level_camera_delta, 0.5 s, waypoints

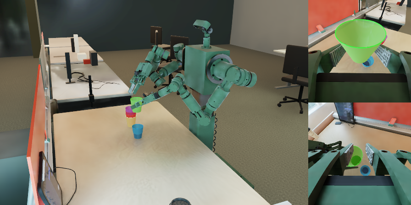R -139 550 1715, -41 70 -59, -74 13 66, 34. L -116 643 1694, -66 53 52, 62 0 79, 69. Camera 902, 0 34 94, 100 0 0

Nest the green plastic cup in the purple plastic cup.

R500500500500500500502 L500464497500500500493
